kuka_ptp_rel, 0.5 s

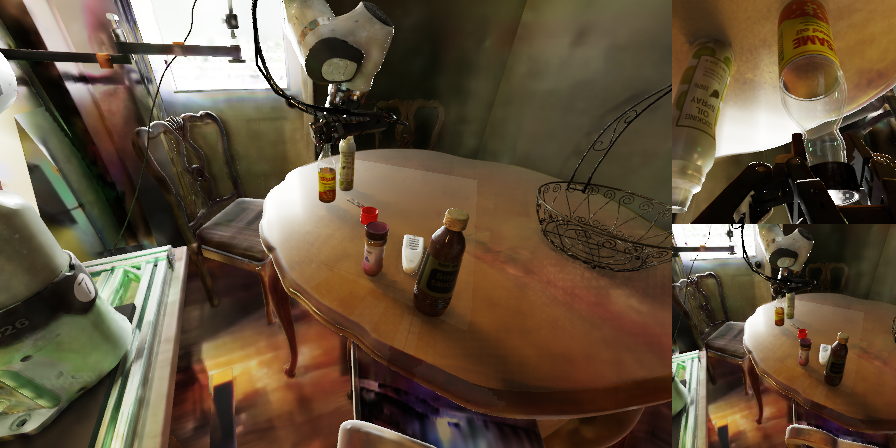R joints -6 27 38 -117 27 146 -97, 503 394 186, -12 53 -84, -98 -22 0, 35. Camera 257 -315 414, 31 78 -55, 93 -36 1

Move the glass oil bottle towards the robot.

PTP_REL {A1 0.01, A2 0.28, A3 0.01, A4 -0.04, A5 -0.08, A6 0.27, A7 -0.07}
GRIP(0.0)
